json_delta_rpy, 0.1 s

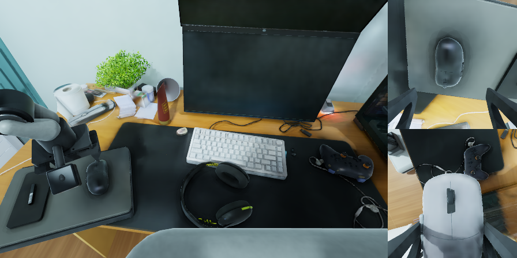R 330 -479 406, 5 21 -98, 91 -41 -5, 60. L 331 328 156, 12 4 -99, -45 89 -1, 75. Base. Camera 64 59 533, 72 0 -70, 0 -100 0

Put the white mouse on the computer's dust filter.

{"right": {"grip": 0.21}, "base": {"forward": -0.5, "left": -4.2, "turn_left": 0.5}}
